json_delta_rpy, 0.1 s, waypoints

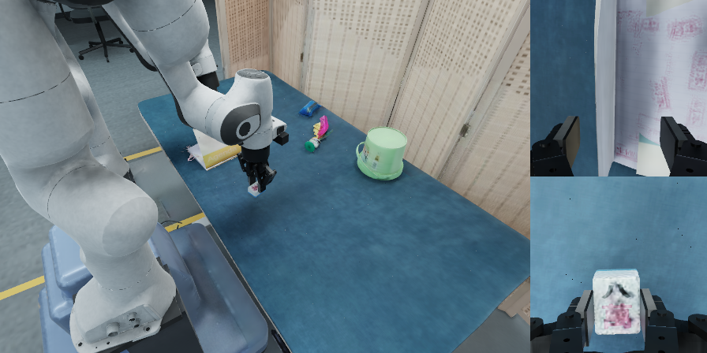R 373 -119 85, 0 0 -100, 25 -97 0, 30. L 394 177 131, 6 -39 -92, -13 91 -40, 52. Camera 81 -673 692, 37 64 -68, 86 -51 -1

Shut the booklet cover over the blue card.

{"right": {"position": {"x": 0.3, "y": 0.1, "z": 0.3}, "rotation": {"roll": 0.3, "pitch": 0.0, "yaw": 0.4}, "grip": 0.17}, "left": {"position": {"x": -7.3, "y": 11.2, "z": -18.0}, "rotation": {"roll": -4.0, "pitch": 1.8, "yaw": 0.4}}}
